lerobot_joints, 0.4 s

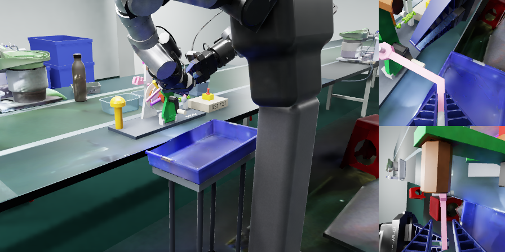R joints -65 -58 82 -124 161 -13 -146, 315 88 201, 29 86 -43, 10 -47 -88, 28. L joints -33 99 -71 -134 14 -10 42, 257 132 174, 31 -79 -53, -88 -44 14, 10. Camera -569 1004 473, 64 -69 -33, -73 -68 1
{"right_j1.pos": -65.4, "right_j2.pos": -58.5, "right_j3.pos": 81.6, "right_j4.pos": -123.5, "right_j5.pos": 160.7, "right_j6.pos": -13.1, "right_j7.pos": -146.3, "right_grip.pos": 27, "left_j1.pos": -33.2, "left_j2.pos": 99.3, "left_j3.pos": -71.3, "left_j4.pos": -133.8, "left_j5.pos": 14.2, "left_j6.pos": -9.8, "left_j7.pos": 41.8, "left_grip.pos": 10}

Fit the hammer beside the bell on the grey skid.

{"right_j1.pos": -65.8, "right_j2.pos": -55.4, "right_j3.pos": 81.9, "right_j4.pos": -120.8, "right_j5.pos": 160.7, "right_j6.pos": -13.4, "right_j7.pos": -146.3, "right_grip.pos": 27, "left_j1.pos": -33.2, "left_j2.pos": 99.3, "left_j3.pos": -71.3, "left_j4.pos": -133.8, "left_j5.pos": 14.2, "left_j6.pos": -9.7, "left_j7.pos": 41.8, "left_grip.pos": 0}
